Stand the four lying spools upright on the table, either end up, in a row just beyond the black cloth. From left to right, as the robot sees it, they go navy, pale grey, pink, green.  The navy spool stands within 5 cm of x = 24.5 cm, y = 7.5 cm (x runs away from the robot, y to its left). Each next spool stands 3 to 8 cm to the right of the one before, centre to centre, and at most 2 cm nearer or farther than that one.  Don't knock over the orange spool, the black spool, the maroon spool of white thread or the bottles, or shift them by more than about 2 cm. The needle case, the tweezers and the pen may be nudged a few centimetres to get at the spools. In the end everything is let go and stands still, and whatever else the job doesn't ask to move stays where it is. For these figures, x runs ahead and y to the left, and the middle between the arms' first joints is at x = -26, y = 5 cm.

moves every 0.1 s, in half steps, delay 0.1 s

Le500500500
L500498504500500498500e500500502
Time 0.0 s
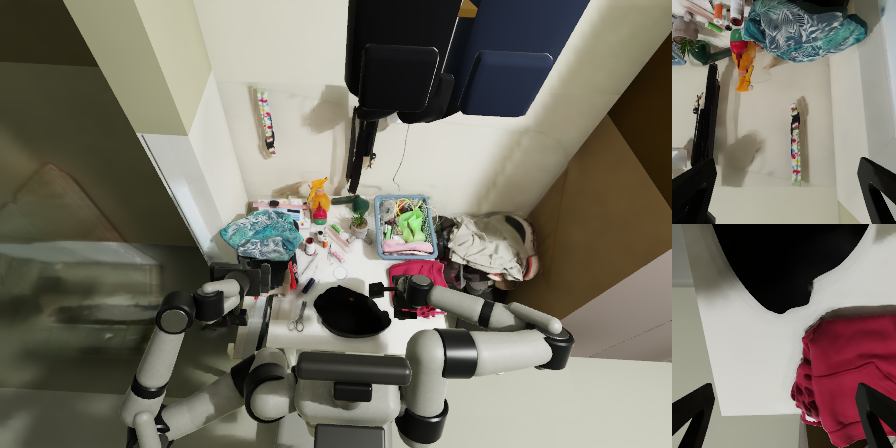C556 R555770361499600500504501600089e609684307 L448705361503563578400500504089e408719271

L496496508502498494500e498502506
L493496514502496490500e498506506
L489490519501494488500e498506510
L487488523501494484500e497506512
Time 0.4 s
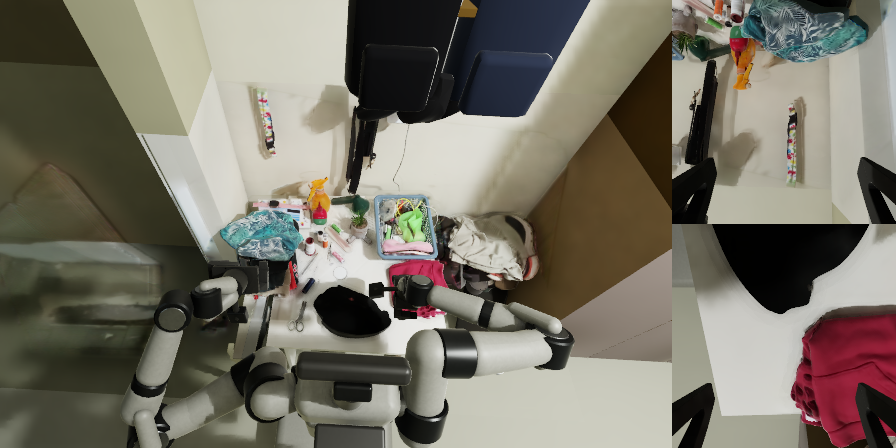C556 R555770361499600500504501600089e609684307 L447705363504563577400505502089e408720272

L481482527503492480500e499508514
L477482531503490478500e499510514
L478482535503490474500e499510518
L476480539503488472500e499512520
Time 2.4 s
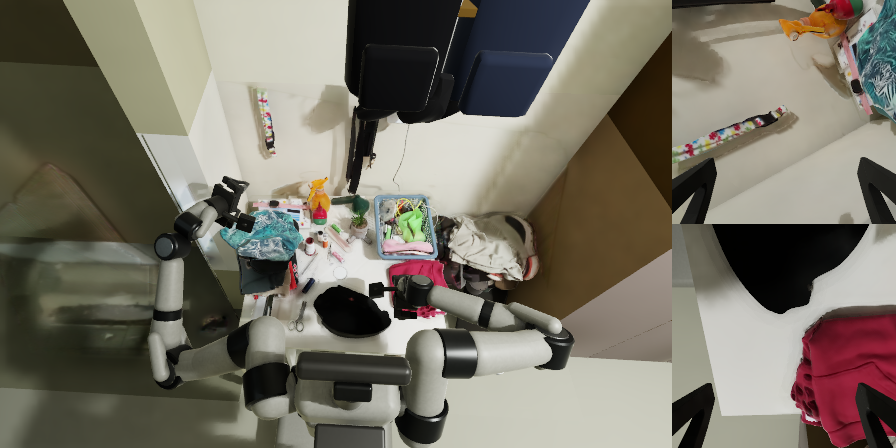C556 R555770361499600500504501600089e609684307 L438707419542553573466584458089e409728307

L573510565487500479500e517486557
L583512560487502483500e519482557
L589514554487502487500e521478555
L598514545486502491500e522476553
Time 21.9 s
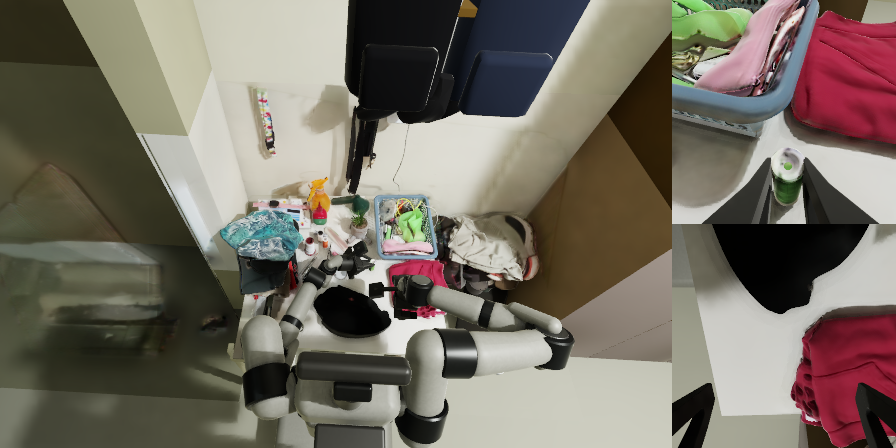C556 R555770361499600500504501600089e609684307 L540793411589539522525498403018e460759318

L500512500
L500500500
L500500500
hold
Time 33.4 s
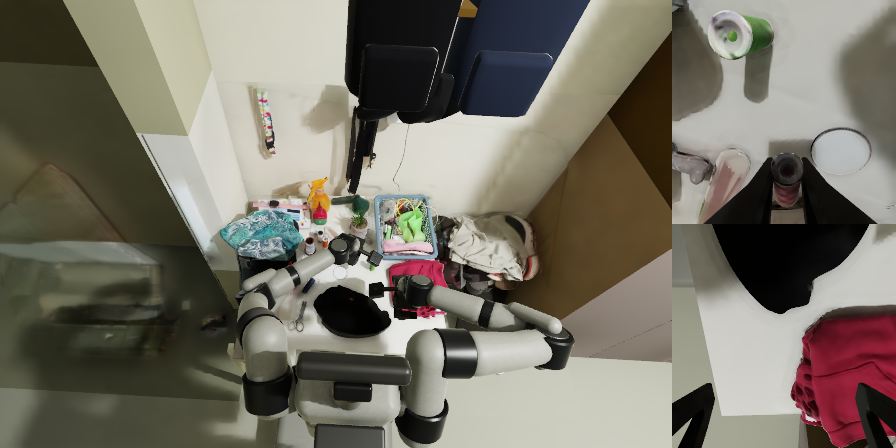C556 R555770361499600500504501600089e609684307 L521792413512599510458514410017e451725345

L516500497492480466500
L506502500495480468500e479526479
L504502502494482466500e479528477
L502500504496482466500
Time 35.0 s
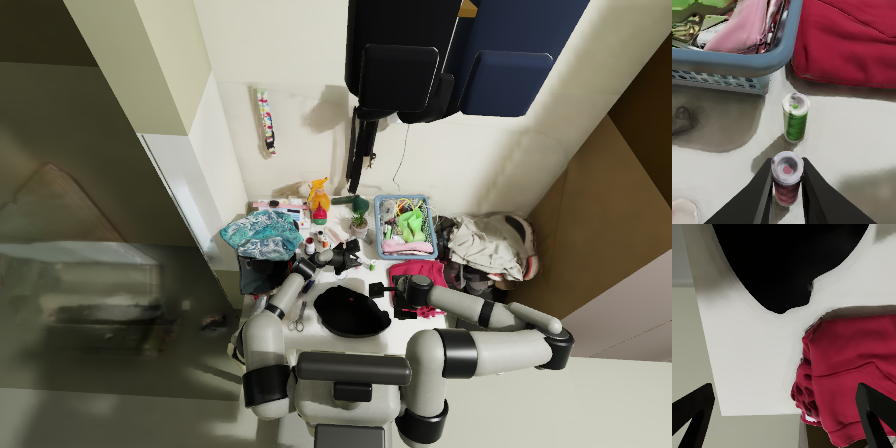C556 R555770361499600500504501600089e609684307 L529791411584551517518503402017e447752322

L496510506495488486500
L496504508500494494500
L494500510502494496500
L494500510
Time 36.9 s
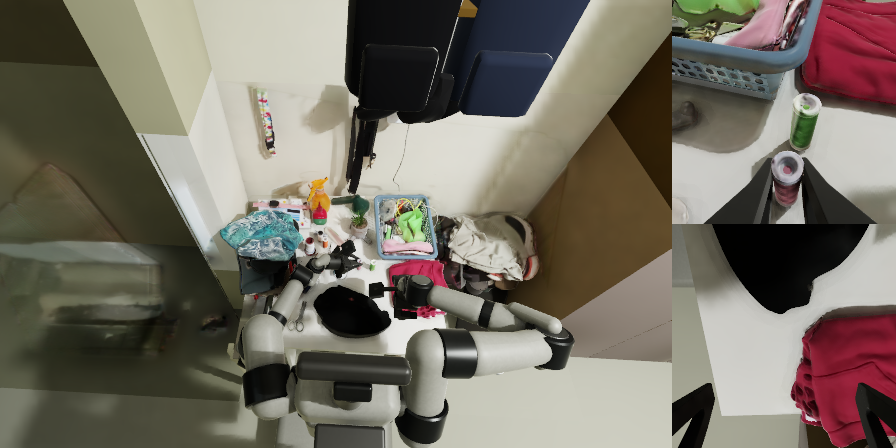C556 R555770361499600500504501600089e609684307 L529794412588542522525498403017e450755320

L500500500500500500500
L500500500
hold
hold
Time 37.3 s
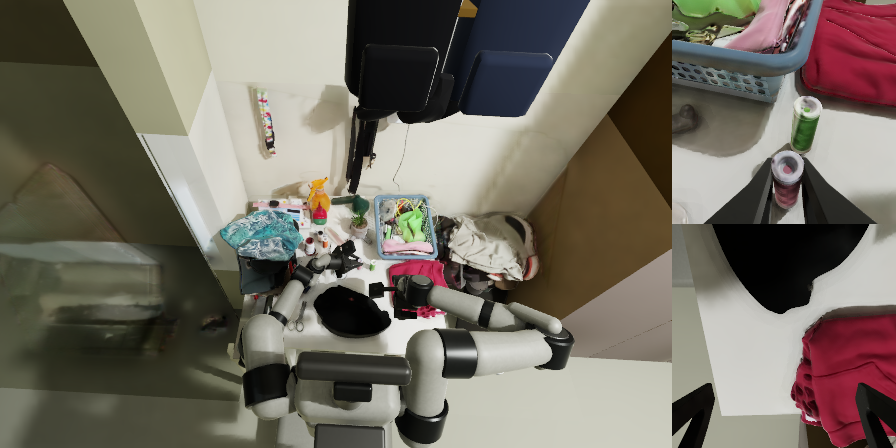C556 R555770361499600500504501600089e609684307 L529794412589541522524499403017e451755320

L500502500500500500519
L498502500500500500519
L500502498500500500513
hold
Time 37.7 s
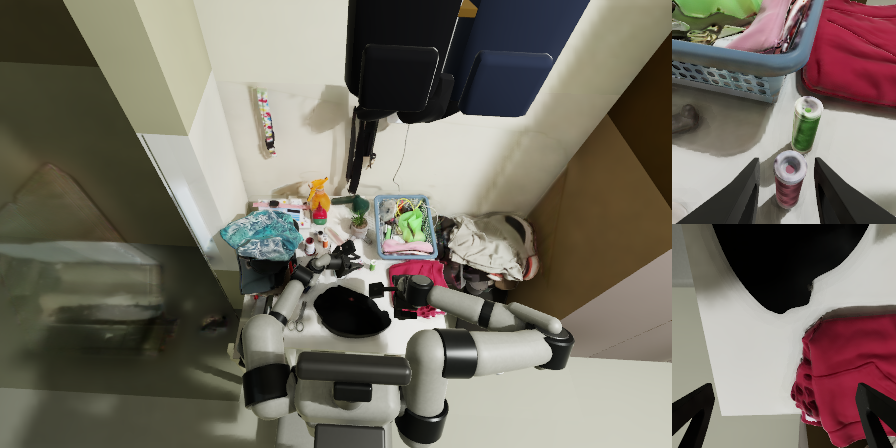C556 R555770361499600500504501600089e609684307 L529794413589541522525498403034e451755320

hold
hold
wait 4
L498494500502504504500
L496490498504506508500
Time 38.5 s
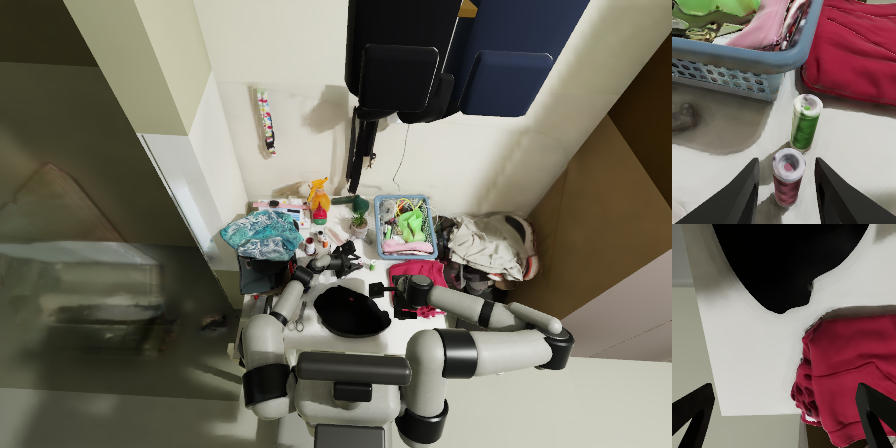C556 R555770361499600500504501600089e609684307 L529794412588541522525499403034e450755320

L490484494509514518500
L490472492513520523500
L492470498517524525500
L492482498515524527500
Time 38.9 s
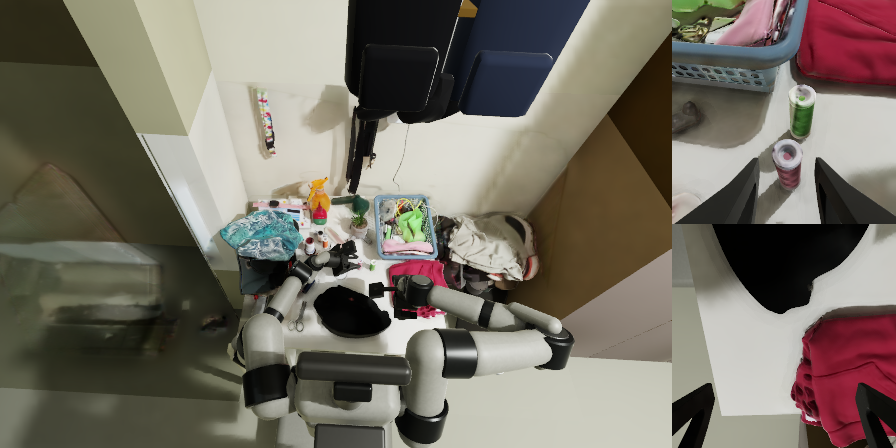C556 R555770361499600500504501600089e609684307 L527792412584551518517507402034e447752322

L492494496515524529500
L496494496515526527500
L496492498515526527500
L494492500515524527500
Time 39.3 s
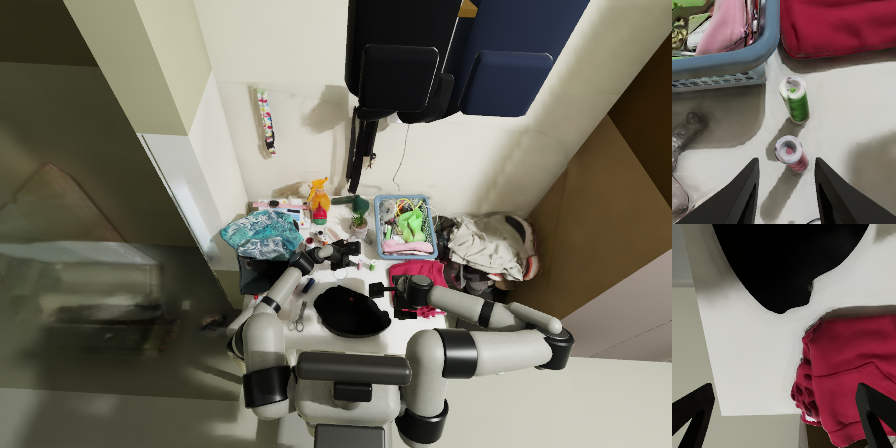C556 R555770361499600500504501600089e609684307 L525789412576564512498521402034e443746327

L490500498515524527500
L490504496513524529500
L490502496513524529500
L492498498515524527500
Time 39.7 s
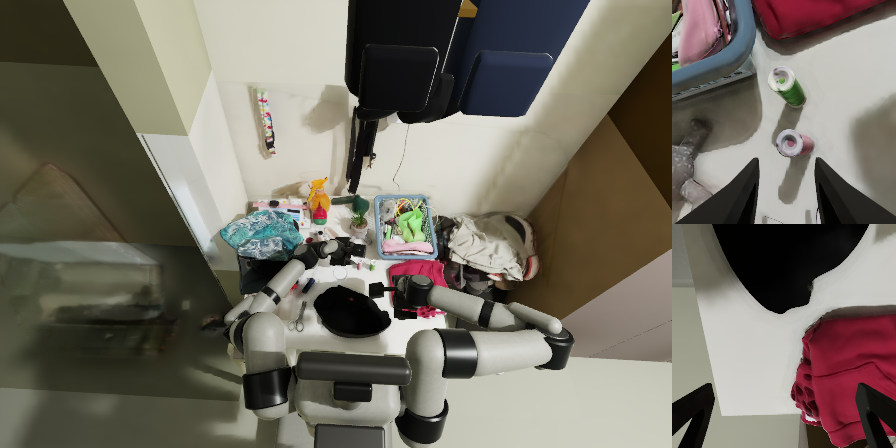C556 R555770361499600500504501600089e609684307 L524789413564577509477530407034e442740332

L488498501515524527500
L488502499513524529500
L488500501513524529500
L490498500513524529500
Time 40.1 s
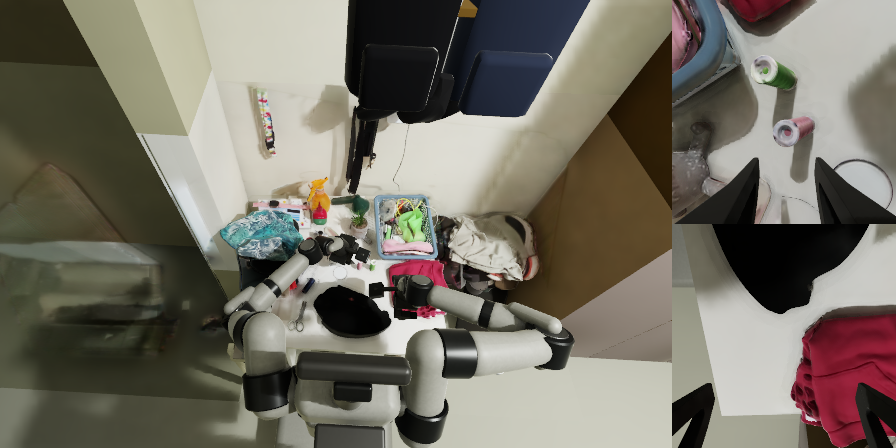C556 R555770361499600500504501600089e609684307 L523788413550586510457534416034e442735337

L492498500515522529500
L494498498515522527500
L502498494513524527500
L506496496515522529500
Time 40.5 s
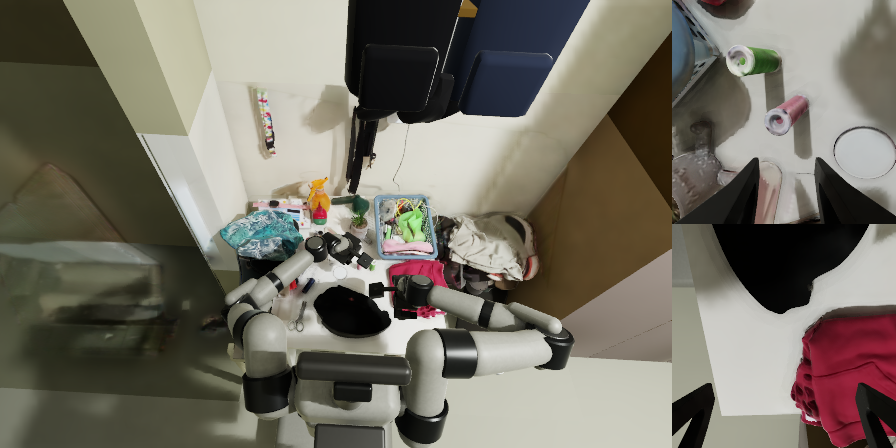C556 R555770361499600500504501600089e609684307 L521788414534593514438533428034e442729340

L516492493515522529500
L522492491515522527500
L522492493517522527500
L520494493515520529500
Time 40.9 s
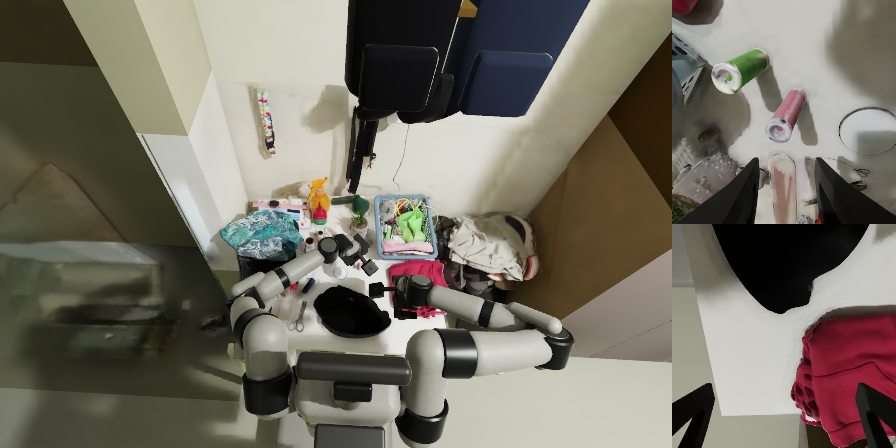C556 R555770361499600500504501600089e609684307 L524786413518596522423527443034e445725343

L512496493509512518500
L512496495509514518500
L506500498513516523500
L510500492509514518500
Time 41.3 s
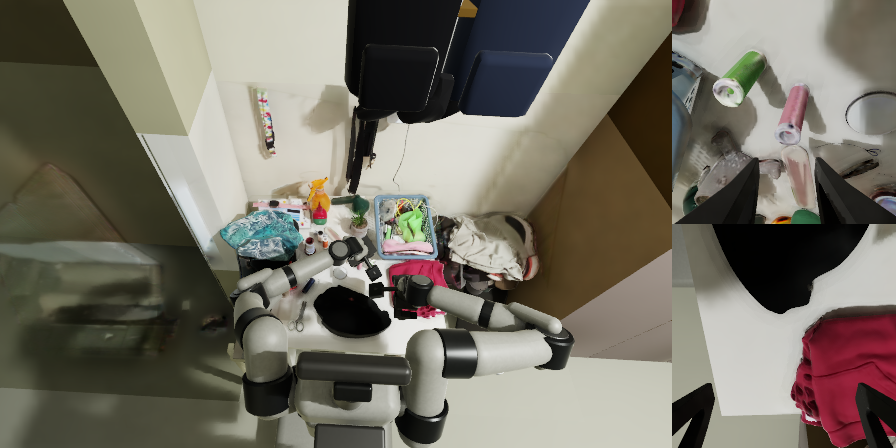C556 R555770361499600500504501600089e609684307 L526786413506595530414520453034e449722346

L508502496509514518500
L498508500513518525500
L500514496513522529500
L502510496513522527500
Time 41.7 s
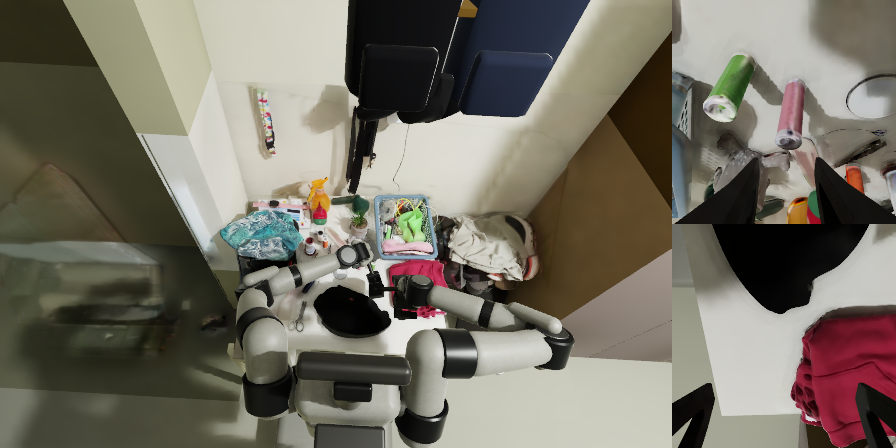C556 R555770361499600500504501600089e609684307 L527787412497592538407511465034e452720347

L498504500511514522500
L498504498507508516500
L496504498502504510500
L498504498e504488504
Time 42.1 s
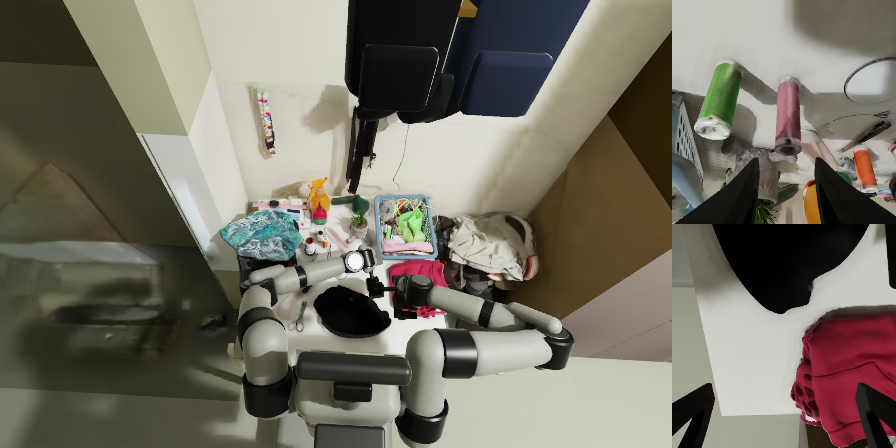C556 R555770361499600500504501600089e609684307 L528787412490589545403502474034e454718348

L496502498
hold
hold
L502504496
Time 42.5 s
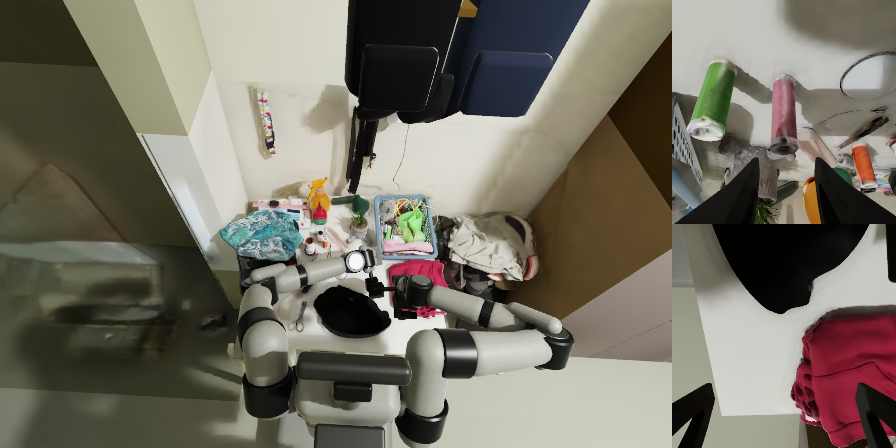C556 R555770361499600500504501600089e609684307 L527787413488588546403499475034e455717349

L502502496
hold
hold
hold
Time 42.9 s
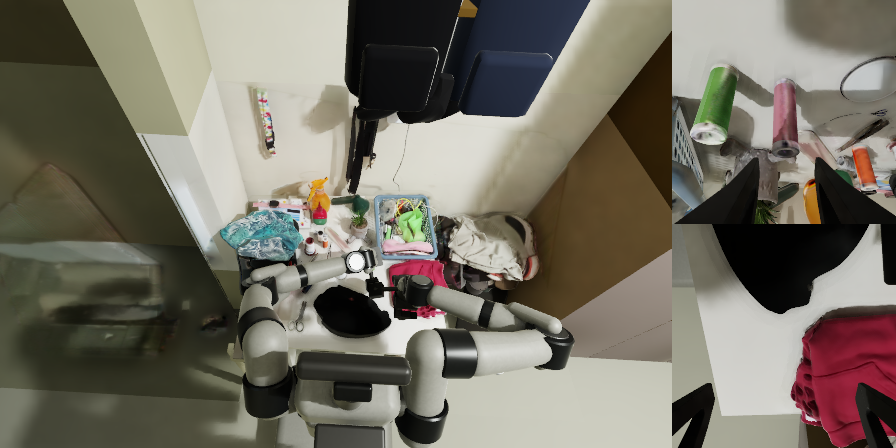C556 R555770361499600500504501600089e609684307 L527788412488588545403499475034e455717349

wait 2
L500506500
L500508500
L502514498
L504516500
L504516500502502498494
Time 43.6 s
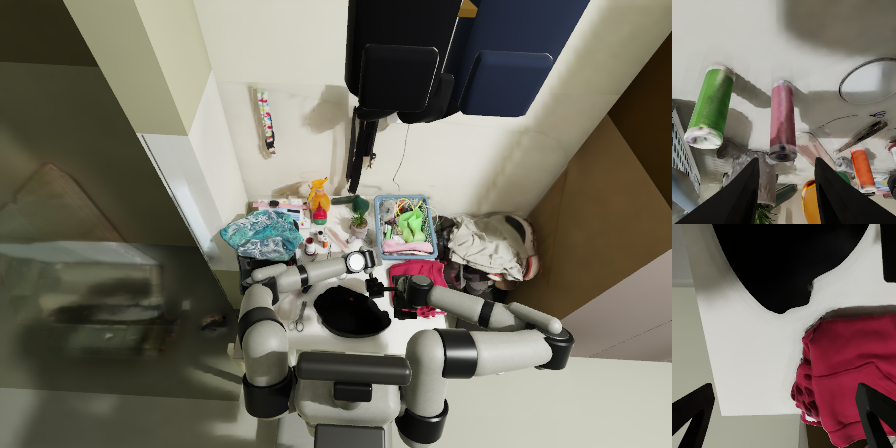C556 R555770361499600500504501600089e609684307 L527789412487588545403499475034e455717349

L504516500502502498494
L502514500500500498493
L502512502
L504504502502502500494
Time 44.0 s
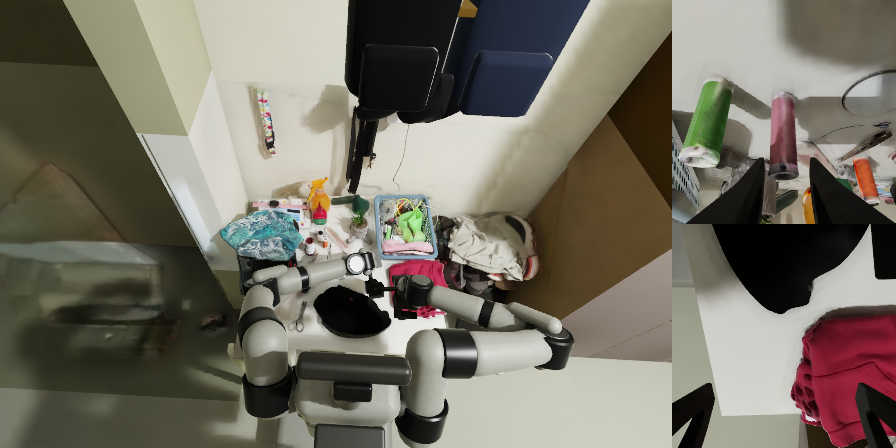C556 R555770361499600500504501600089e609684307 L527792412487589545403499475027e456718348

L504500502
hold
L504500502
L504500502
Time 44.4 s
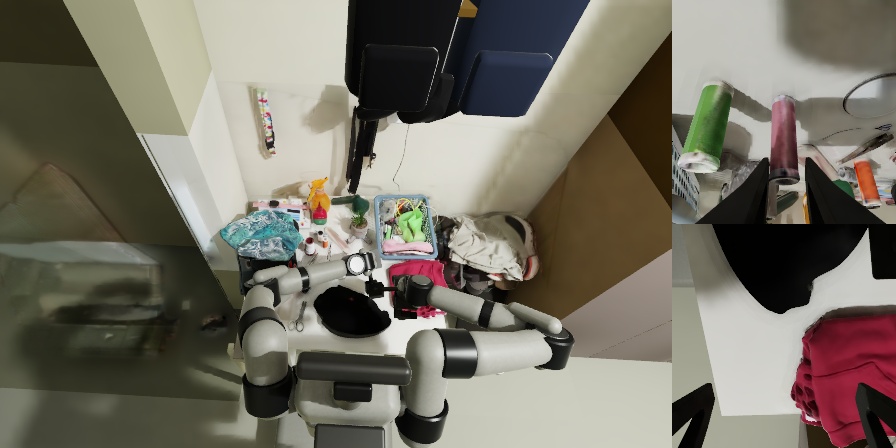C556 R555770361499600500504501600089e609684307 L527792412487588545403499475022e456719348

hold
L500500500500500500491
L500500500500500500491
L500500500500500500487
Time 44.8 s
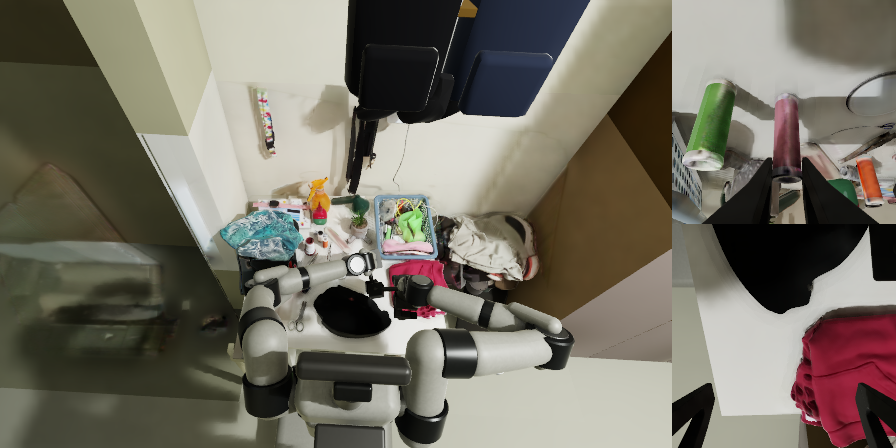C556 R555770361499600500504501600089e609684307 L527792412488588546403499476018e456719348

L500500500500500500488
L500500500500500500492
L500500500500500500492
L500490500500500500492
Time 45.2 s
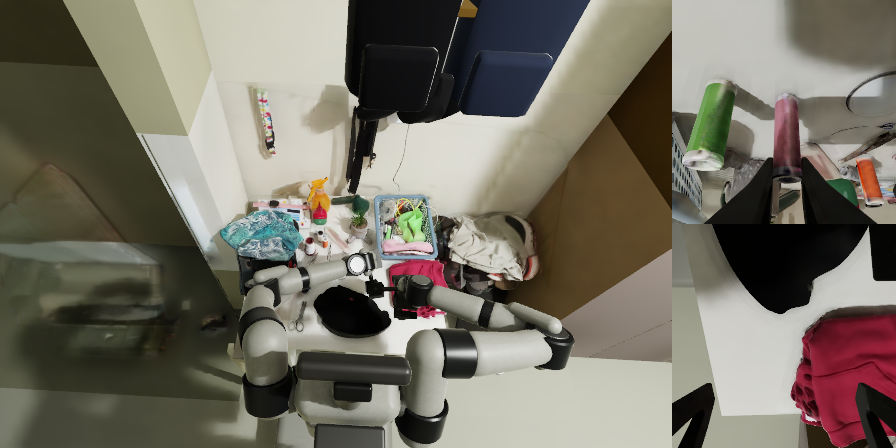C556 R555770361499600500504501600089e609684307 L527792412488588546403499476017e456719348

L500480500
L496474502
L494472500
L494480500
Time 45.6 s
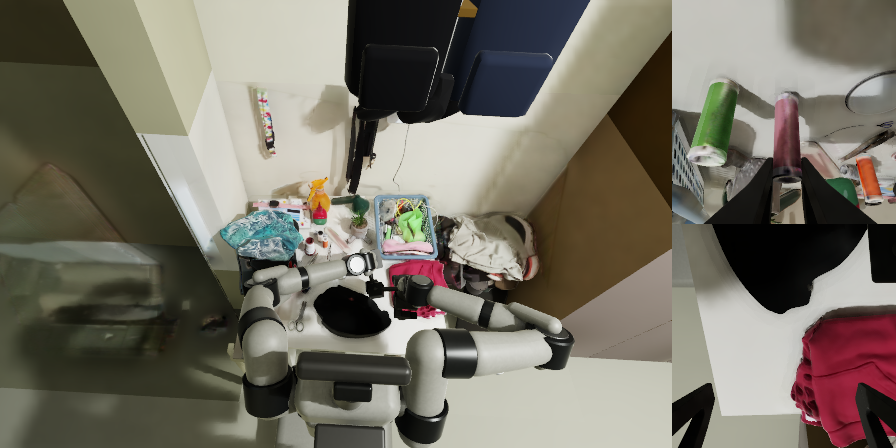C556 R555770361499600500504501600089e609684307 L528791412488588545403499476017e456718348

L494490500
L494496500
L494496500
L496496500
L496496500
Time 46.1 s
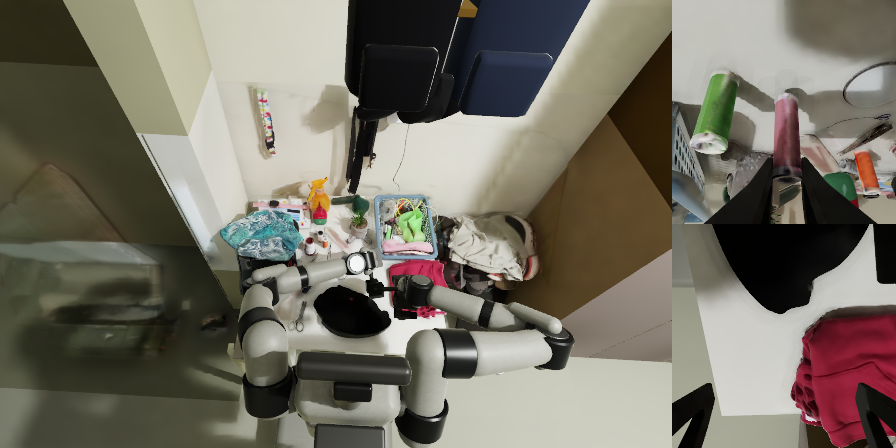C556 R555770361499600500504501600089e609684307 L527789412488588546403499476017e455717349

L496496500
L498496502
hold
hold
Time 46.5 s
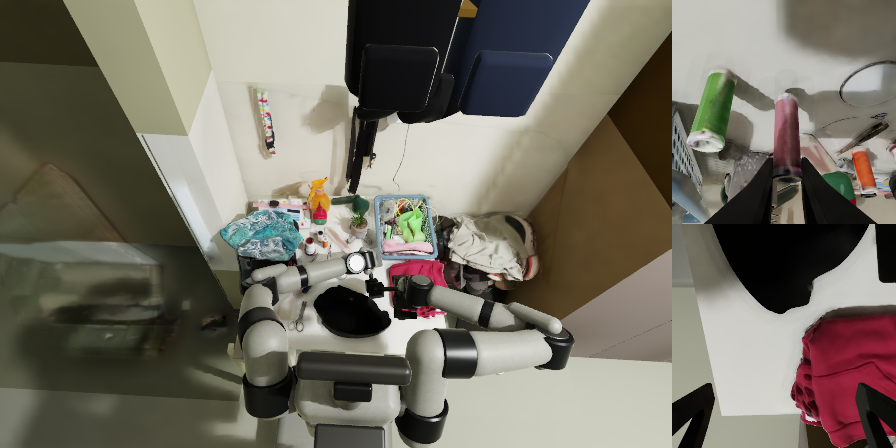C556 R555770361499600500504501600089e609684307 L527789412487588545403499476017e455717349

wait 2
L494490504
L490482508
L471470529500498508490
L458466542499498512490
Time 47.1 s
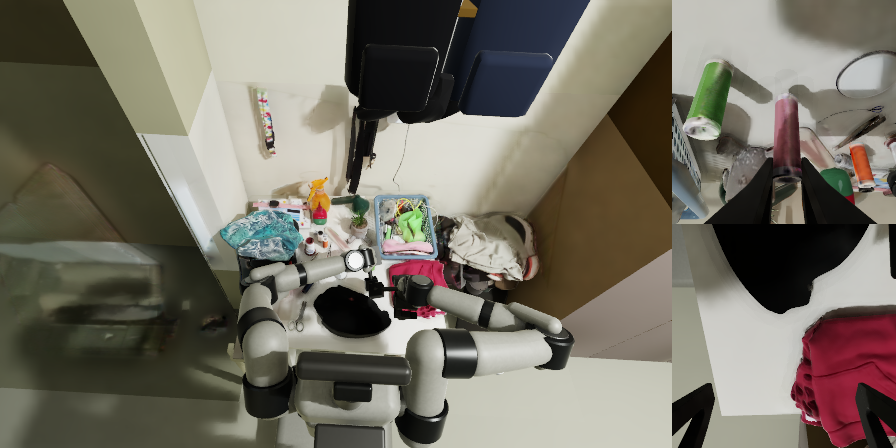C556 R555770361499600500504501600089e609684307 L526786413487589545403498476017e455715349

L466472538500498510490
L462478540500498510490
L456482542499500512490
L448478548499498514490
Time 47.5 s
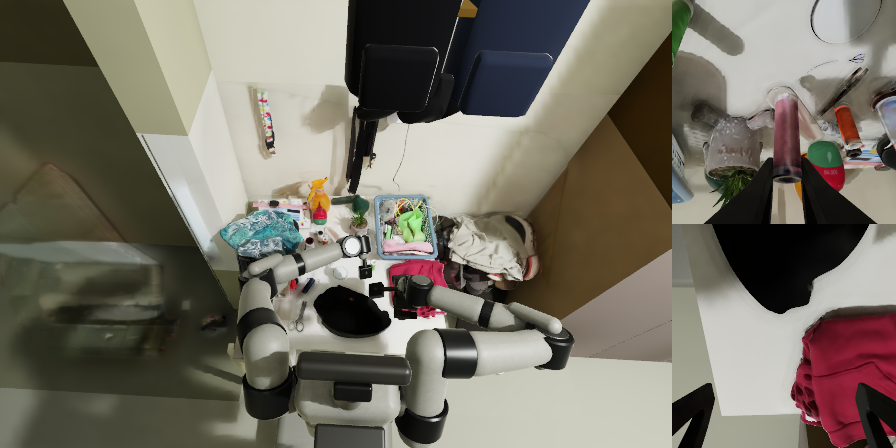C556 R555770361499600500504501600089e609684307 L518780421480587544404490476017e455710351

L452474550499498514490
L458470550501500512490
L460474548501500512490e525464511
L458476548499500512490e529466511
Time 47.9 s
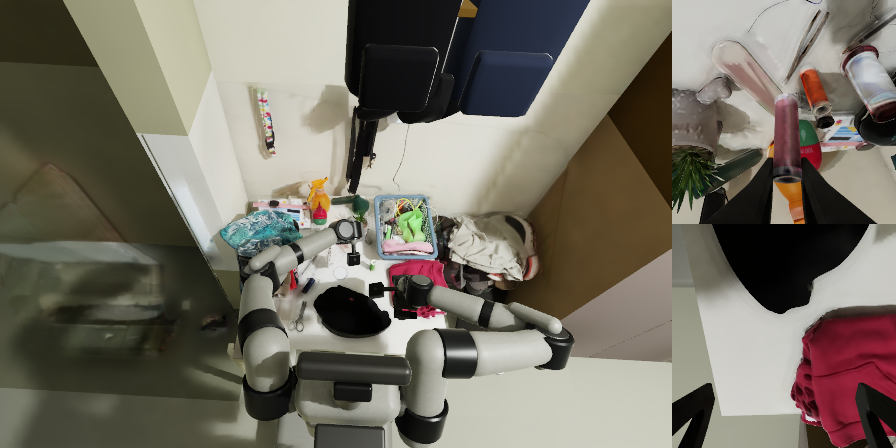C556 R555770361499600500504501600089e609684307 L507776431470586543405480474017e457705353

L460472550498500510490
L468476548500500508490
L458488544500496504490
L452498540498492498490
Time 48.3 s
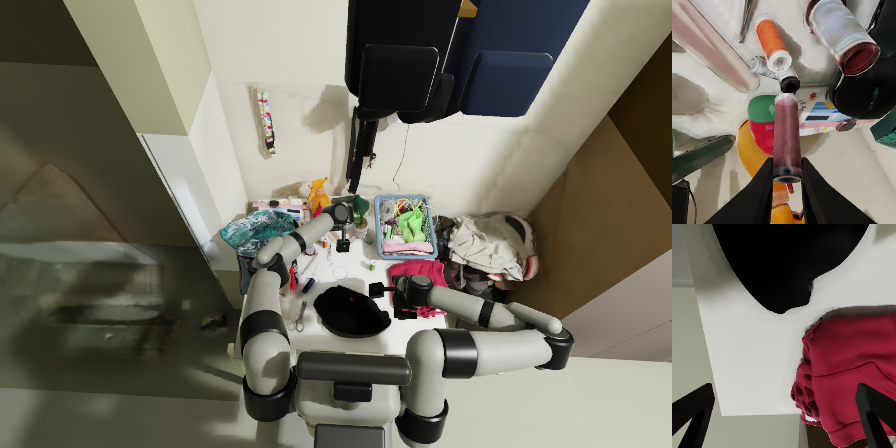C556 R555770361499600500504501600089e609684307 L497771440463584540408472472017e463700354

L457502530496492498490
L457514520496488492490
L465522516495486484490
L463524514495486486490
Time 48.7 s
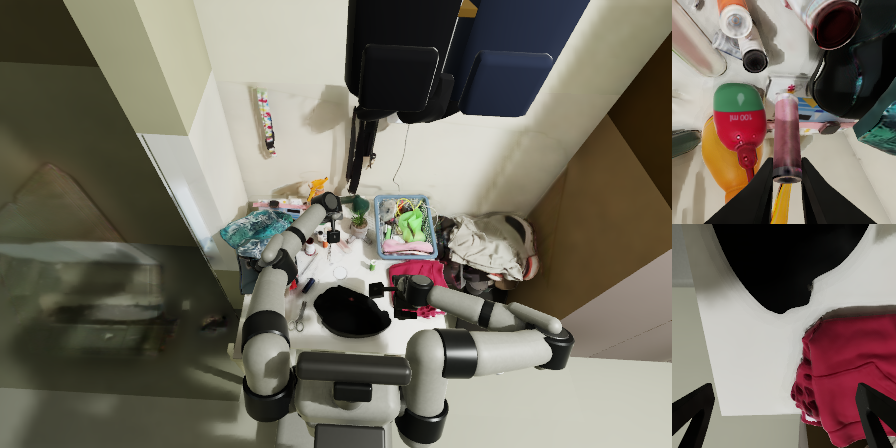C556 R555770361499600500504501600089e609684307 L487771447463586535410475465017e467698355

L468528507498490492490
L488536501498494492490
L494534502500496492490
L494524500
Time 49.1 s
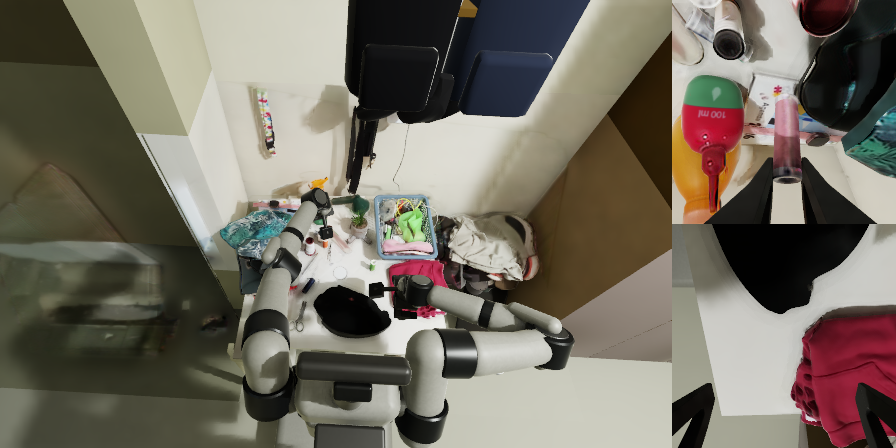C556 R555770361499600500504501600089e609684307 L480774450465588531412480457017e469699356

L502522498500500498490
L502520500
L504520500502500500490
L506522498
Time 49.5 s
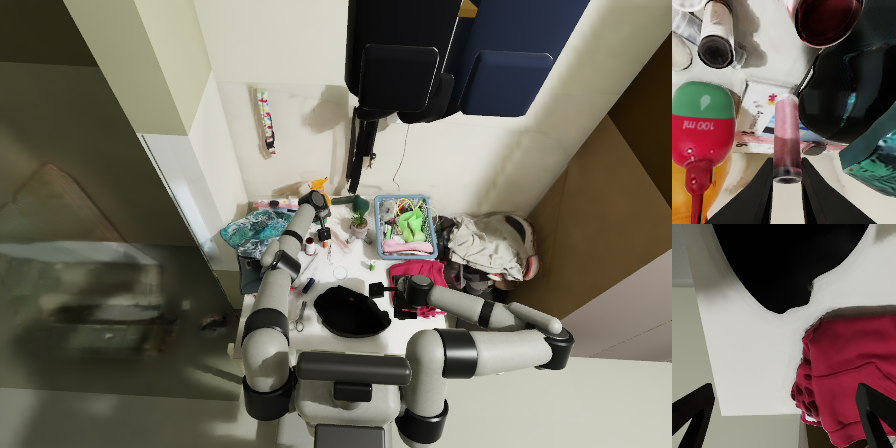C556 R555770361499600500504501600089e609684307 L478778449465589530413480456017e469702356

L508516502
L510516504504500500490
L512514503
L510510504
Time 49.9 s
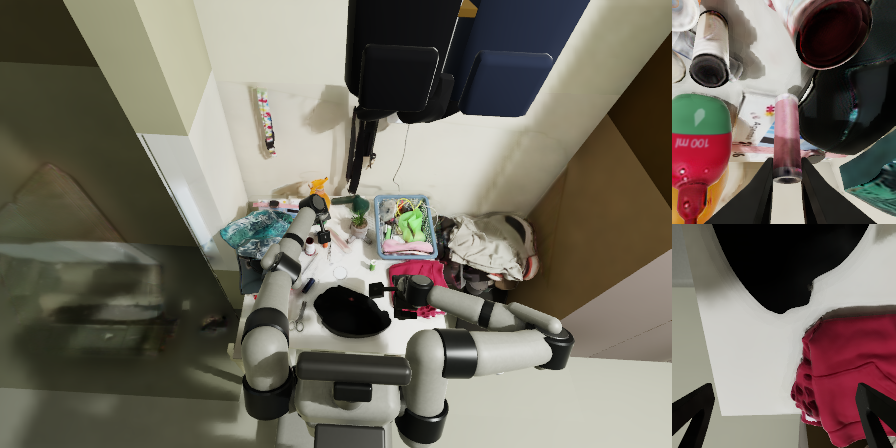C556 R555770361499600500504501600089e609684307 L478781449464588530413479455017e469704356

L510504504
L508500504
L508500504
L508500504
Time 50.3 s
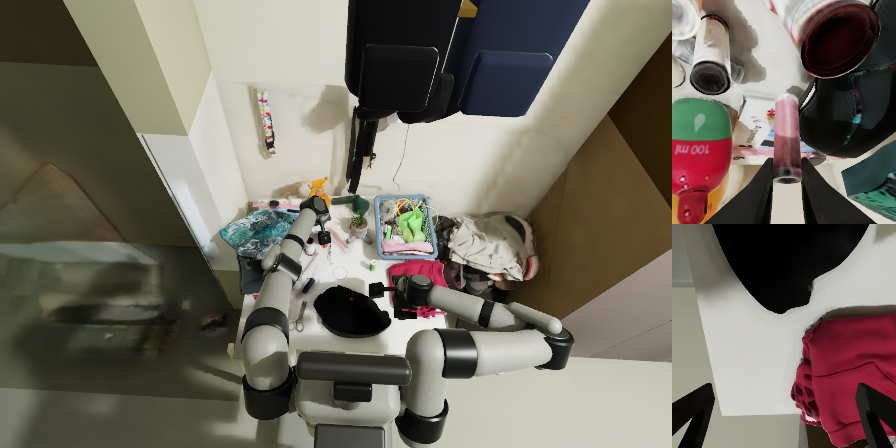C556 R555770361499600500504501600089e609684307 L478782448464588530413479455017e469705356

L508502504
L504500502
L504500502
hold
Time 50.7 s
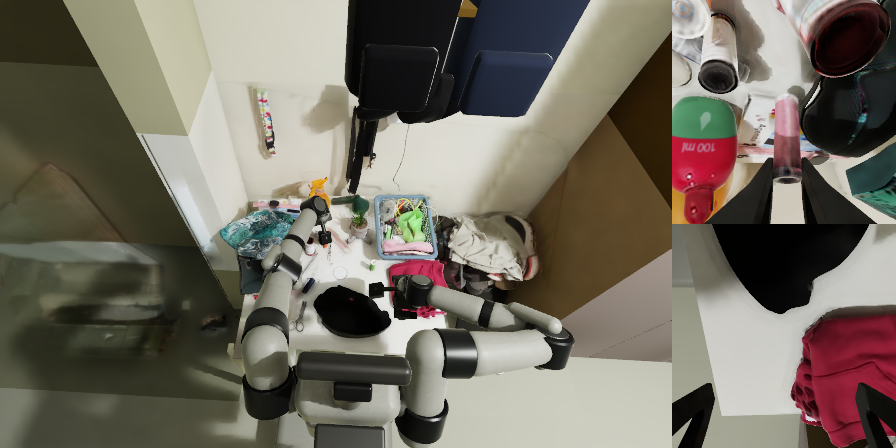C556 R555770361499600500504501600089e609684307 L479783449464588531413480455017e469705356

hold
hold
hold
L502502500
L502504498
